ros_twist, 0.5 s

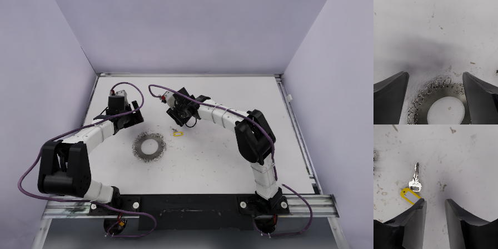R 384 44 76, 38 43 -82, 81 -59 6, 24. L 376 262 89, 67 -4 -74, 21 -95 25, 70. Camera -112 9 851, 52 0 -86, -1 -100 0

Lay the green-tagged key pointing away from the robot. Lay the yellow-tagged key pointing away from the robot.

right_twist: {linear: {x: -0.010, y: -0.136, z: 0.025}, angular: {x: -0.24, y: 0.05, z: 0.40}}
right_gripper: {position: 0.024}
left_twist: {linear: {x: 0.006, y: -0.088, z: 0.004}, angular: {x: -0.17, y: 0.39, z: 0.16}}
left_gripper: {position: 0.054}
